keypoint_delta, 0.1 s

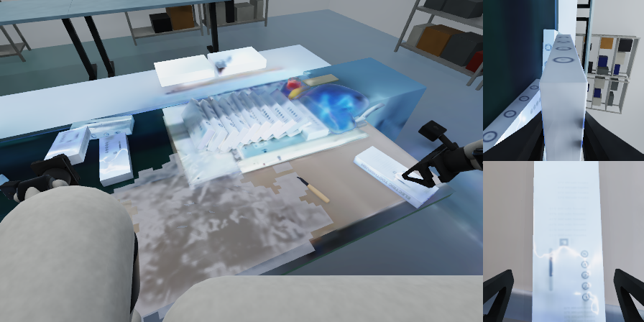R 486 496 447, -27 83 49, 83 -6 55, 90. L -494 470 457, -41 24 88, -11 -97 22, 29. Base. Camera 583, 0 72 69, 100 1 0

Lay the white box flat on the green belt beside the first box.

L499501504493517494491489500 B500500500
